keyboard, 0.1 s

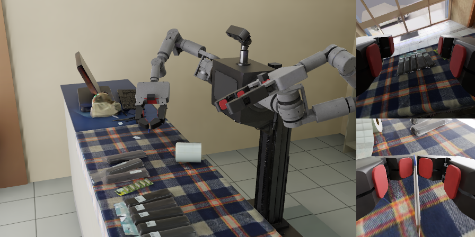R -147 736 1881, -6 57 -82, -99 4 10, 2. L 164 437 1318, -88 36 -30, -19 31 93, 106. Camera 786, 0 34 94, 100 0 0

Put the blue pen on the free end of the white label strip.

R> d4 r2 s2 q1 x2
